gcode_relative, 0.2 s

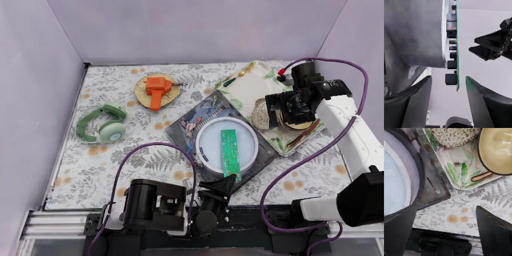R 289 -267 180, 41 6 -91, 16 -99 0, 84. L 125 -87 90, 93 -37 -4, 6 5 100, 48. Camera -127 25 847, 51 2 -86, 0 -100 -2

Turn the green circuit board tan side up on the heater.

T1 G91 G1 X0.0 Y0.0 Z0.0 A0.0 B0.0 C0.0 S84.8
T2 G91 G1 X-0.2 Y-0.3 Z-0.3 A0.0 B0.0 C0.0 S47.6
